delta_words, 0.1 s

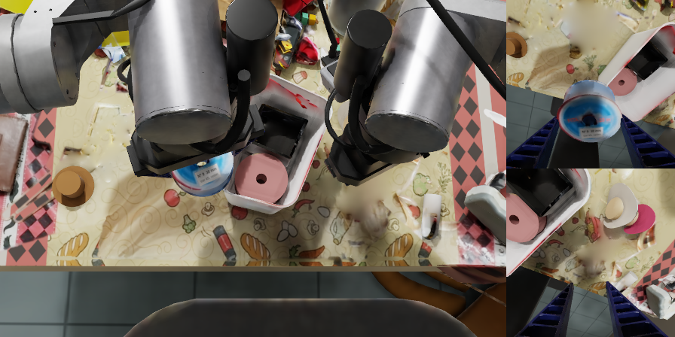R 174 732 169, 2 100 -2, 88 -1 48, 41. L -35 672 165, 0 100 0, 94 0 34, 74. Camera 858, 4 97 23, 100 -4 0

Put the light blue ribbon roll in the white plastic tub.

R right 15 down 10 near 6 cw 5 open 1 L right 30 down 3 away 5 tipaway 0 close 41
